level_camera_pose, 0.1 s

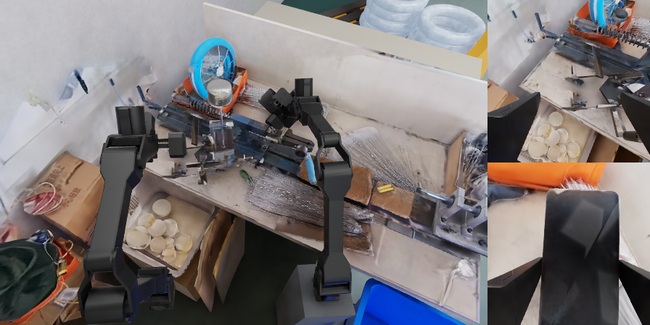R 139 804 795, -36 63 69, 67 -34 66, 71. L -238 632 496, -4 68 74, 100 1 4, 86. Camera 891, 1 83 56, 100 -1 0
R535701449464563569567466566071 L441658374496568574600501504086

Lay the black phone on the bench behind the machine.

R532707444465577553574488566056
